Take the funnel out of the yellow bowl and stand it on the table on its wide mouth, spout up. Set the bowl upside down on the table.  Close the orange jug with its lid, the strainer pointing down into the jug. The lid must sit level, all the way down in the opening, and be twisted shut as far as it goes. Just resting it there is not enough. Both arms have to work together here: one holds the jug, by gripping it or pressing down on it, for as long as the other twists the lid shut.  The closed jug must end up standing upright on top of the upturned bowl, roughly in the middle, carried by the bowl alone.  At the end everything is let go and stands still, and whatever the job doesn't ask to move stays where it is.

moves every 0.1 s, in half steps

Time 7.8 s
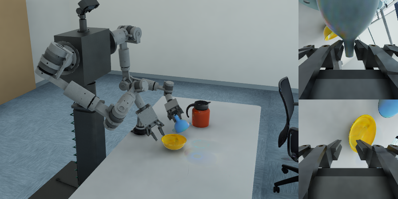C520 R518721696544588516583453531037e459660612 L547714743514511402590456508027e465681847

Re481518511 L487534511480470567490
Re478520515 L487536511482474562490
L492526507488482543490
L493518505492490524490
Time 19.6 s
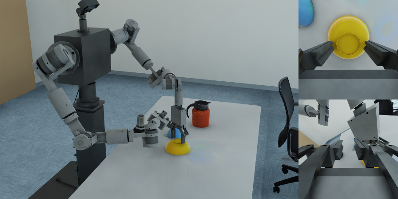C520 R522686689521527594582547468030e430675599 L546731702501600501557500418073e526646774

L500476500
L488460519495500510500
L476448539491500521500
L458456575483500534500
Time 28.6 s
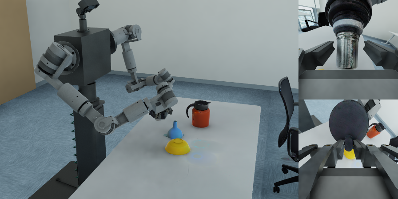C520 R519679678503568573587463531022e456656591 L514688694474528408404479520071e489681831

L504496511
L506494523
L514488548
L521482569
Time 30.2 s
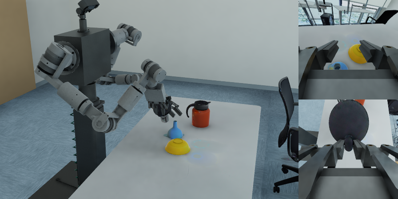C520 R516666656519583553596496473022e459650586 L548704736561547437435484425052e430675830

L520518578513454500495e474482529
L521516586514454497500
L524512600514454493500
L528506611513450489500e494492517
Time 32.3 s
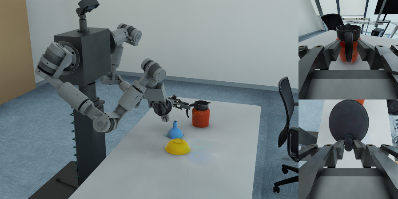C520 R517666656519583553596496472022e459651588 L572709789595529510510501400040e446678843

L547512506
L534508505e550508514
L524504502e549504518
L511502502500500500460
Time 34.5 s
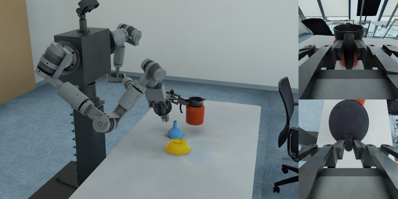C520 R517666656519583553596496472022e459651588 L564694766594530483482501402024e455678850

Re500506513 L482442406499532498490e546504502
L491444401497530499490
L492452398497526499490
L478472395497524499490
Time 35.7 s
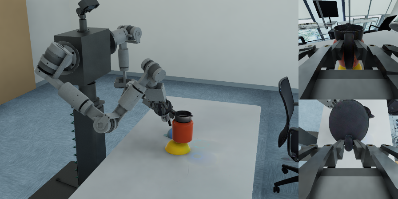C520 R517666656519583553596496472022e460652590 L539693705573530439436502423024e472682832

L443526410499518498490
R500500500499508503490 L441530409500520500490e535502455
R500502500496514506490 L441534411500518500490e542500452
R499506503492528512490 L449536419497516499490
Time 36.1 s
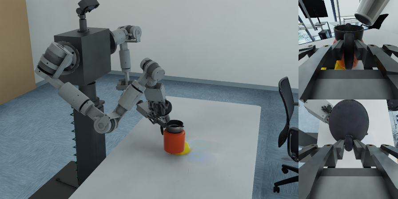C520 R516667656520584549593499463022e460652592 L527700686565530430426501433025e477683823

R497510503487544518490 L453540426498516501490
R496510506484554521490 L467538446501512497490
R496510506481562524490 L477528462499508498490
R494510507480566527490 L489526481e527496481
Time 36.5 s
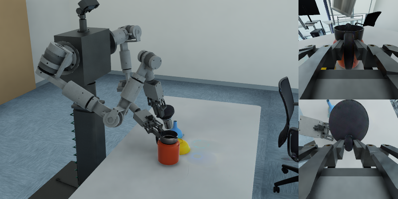C520 R515669657522593529568507427022e466649603 L520709676559530425421500438025e479682818

R495510508482566526490 L495522493e530496489
R495508508483558523490 L501516497
R494508507486548520490 L501514497
R494504507490532514490 L502508499
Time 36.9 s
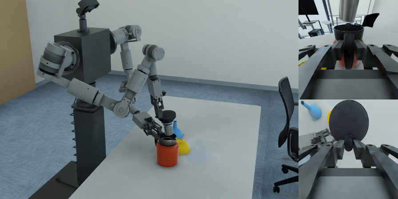C520 R515671658516598512535505406022e471644615 L520710675558529424421499439025e482682816

R495502504495520510490
R497500503498510505490 Le513498495
Le512498493
hold
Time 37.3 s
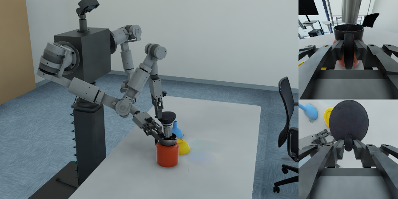C520 R514672658513599508526504404022e472643618 L520710675558528424421499439025e484682816

hold
hold
hold
hold
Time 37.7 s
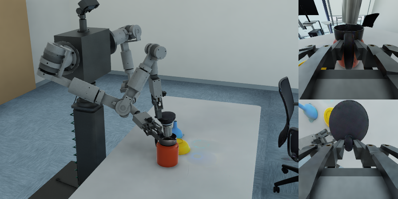C520 R514672658512599508526504403022e472643619 L520710674558528424421499439025e484682816

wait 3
R503510501499500503490
R503518503496498506490
R507536508493498511490
R511552513490498514490
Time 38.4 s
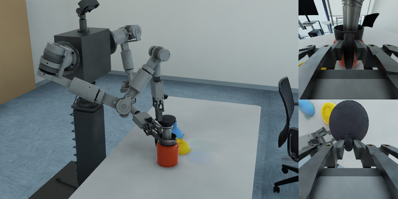C520 R515677659506600504526502404022e472643620 L520710674558528424421499439025e484682816

R510556511490498512490
R507556508493500509490
R503552503496500506490
R501548502
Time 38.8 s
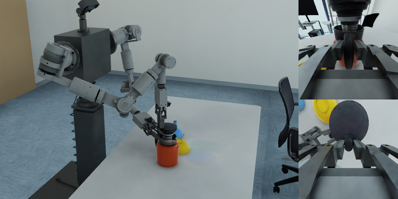C520 R517688661501600500527499404022e471644623 L520710674558528424421499439025e484682816

R501542502
R500536500
R500528500e485520510
R498522501e485518512
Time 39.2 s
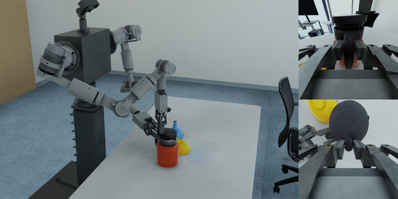C520 R517695661501600499527499404022e469648623 L520710674558528424421499439025e484682816

R497520503
R500518500
R499516498
R500512500
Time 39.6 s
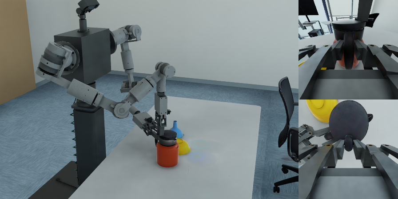C520 R517698661501600499527499404022e467650624 L520710674558529424421499439025e484682816

R500508500
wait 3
R500498500
hold
R498498507500514500490
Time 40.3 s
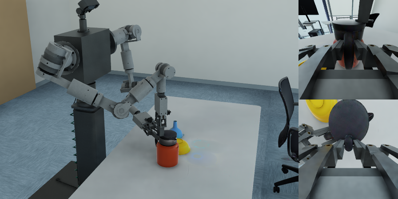C520 R517698661501600499526499403022e467650624 L520711675558529424421499439025e484682816

R498498511500530500490
R499498515500544500490
R499498520500552500490
R501500519500554500490
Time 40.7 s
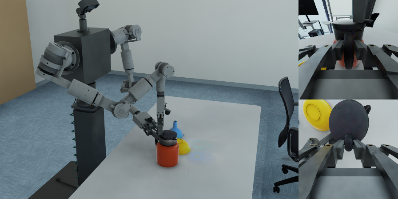C520 R517698665501600499492499400022e466651630 L520711675558529424421499439025e484682815

R503500520500554500490
R505500519500554500490
R505498519500554500490
R507498519500554500490
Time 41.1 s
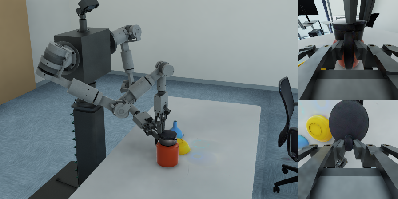C520 R518698668501600499457500410022e464650636 L520711674558529424421499439024e484682815

R511500517500554500490
R512500515500554500490
R512498515500554500490
R513498512500546500490e507488508
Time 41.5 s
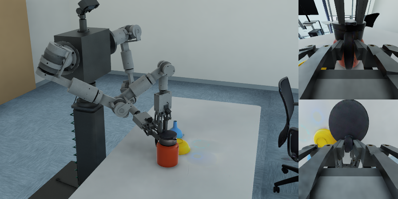C520 R521698672501600499422500438022e464649642 L520711675558529424421499439024e484682815

R512498508500538500490e509488501
R508498505500530500490
R506500504500524500490
R507500502500522500490
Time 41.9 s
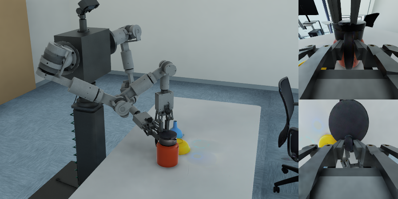C520 R522698673501600499410500456022e465647643 L520711675558529424421499439024e484682815

R508498504500522500490
R505498502500518500490
R505500502500518500490e508494488
R503500501500512500490e510496486
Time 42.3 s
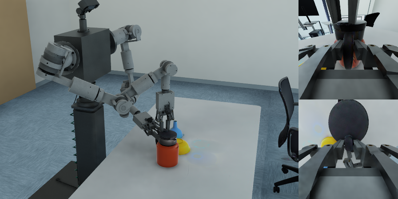C520 R523698674500600499407500464022e465646643 L520711675559529424421501439025e484682816

R500498500500506500490
R502498499500506500490
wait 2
R501500502500506500519
R500500500500506500519
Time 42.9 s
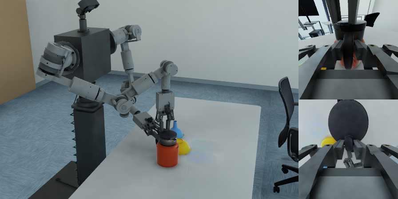C520 R523698674500600499406500466029e466646643 L520711675559529424421501439025e484682816

R500500500500504500517
R500498500500500500506
hold
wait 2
R500488500
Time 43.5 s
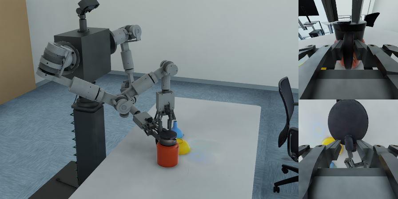C520 R523698674500600499405500468039e466645643 L520711675559529424421501439025e484682816

R500476500
R500454494
R500436487
R494460443503498497500
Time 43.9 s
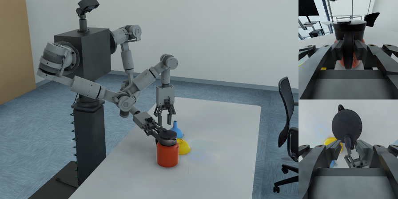C520 R523689671501600499406501467039e468643640 L520711675559529424421501439025e484682816

R488490398504498494500 Le514498493
R489510372503498497500e491542395 L500488500e517496494
R494518368502496499500e490532393 L500476500
R499508381503500501500 L508448505
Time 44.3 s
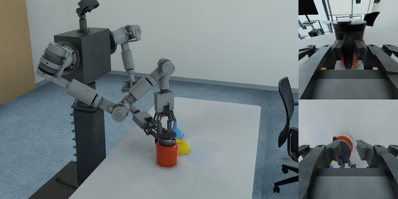C520 R522689649503600501407504464039e467649624 L520710675558530424421500439025e486681816

R499496398505506502500 L515424512499504498490
R500492430504506500500 L532408529e547492529
R499494456 L543404548e552488536
R498496484 L542438578499482498490
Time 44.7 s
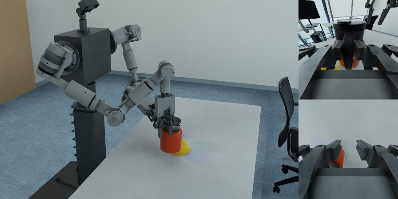C520 R521688634503600504406504467039e467650613 L526693681557530423420501440025e493680821

L534472603498464501490
L524496606500464500490
L522506601499470498490
L516506573499482498490
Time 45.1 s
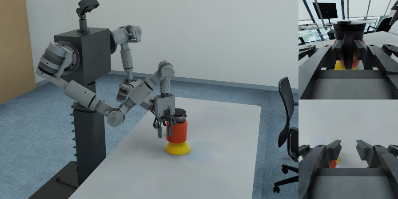C520 R521688633503600504406504467039e467650612 L533691705575529441438501422024e482682829

L508504544500490500490
L503500518
L500498504
L500496500
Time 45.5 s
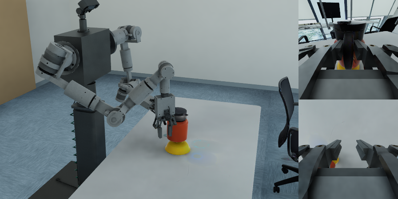C520 R521688633503600504406504467039e467650612 L534691709577529443441501420024e480682831

L500496500
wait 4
L503506501
L506514504499500498490
L507522506499500496490
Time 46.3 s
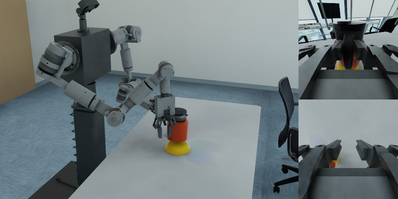C520 R521688633503600504406504467039e467650612 L534693709577528443441500420024e481682832

L510528509
L507526506499500498490
L503522503
L501518502
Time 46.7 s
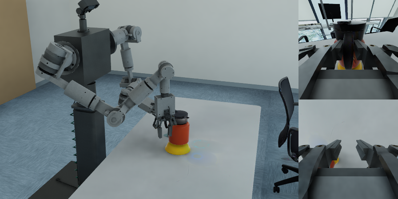C520 R521688633503600504406504467039e467650612 L536697711578526443441501419024e482681834

L500514500
L500510500
hold
hold
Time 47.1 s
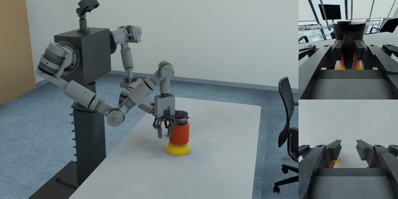C520 R521688633503600504406504467039e467650612 L536697710578525443441501419024e482681834

hold
L500502500500500500523
L500500500500500500523
L500500500500500500521
L500500500500500500505
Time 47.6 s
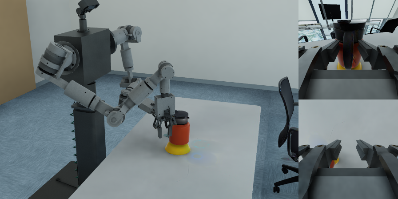C520 R521688633503600504406504467039e466650612 L536697710578525443441500419045e482681834

hold
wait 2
L491498505
L483494513
L464490528
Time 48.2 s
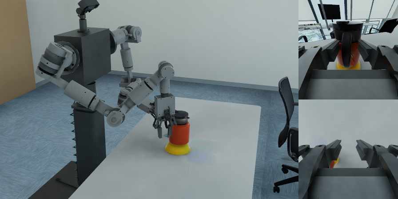C520 R521688633503600504406504467039e466650612 L533696711578525442440500420045e480681836

L449484540
L442484545
L441482543
L459488532
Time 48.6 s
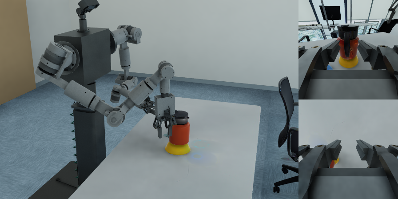C520 R521688633503600504406504467039e466650612 L521693720577525442440500420045e474680842

L473494520
L488498509
hold
hold
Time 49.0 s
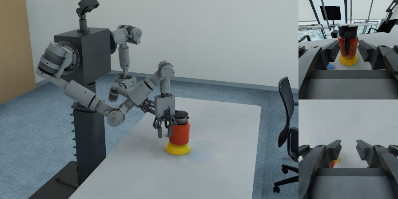C520 R521688633503600504406504467039e466650612 L519692722578525442440500420045e472680844

hold
hold
hold
hold
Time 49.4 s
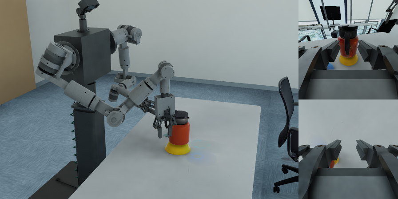C520 R521688633503600504406504467039e466650612 L519692722578525442440500420045e472680844

hold
hold
hold
hold
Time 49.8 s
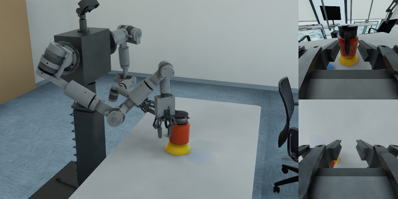C520 R521688633503600504406504467039e466650612 L519692722578525442440500420045e472680844

hold
hold
hold
hold
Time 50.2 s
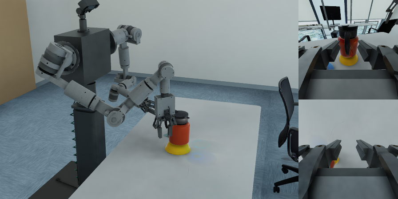C520 R521688633503600504406504467039e466650612 L519692722578525442440500420045e472680844

done
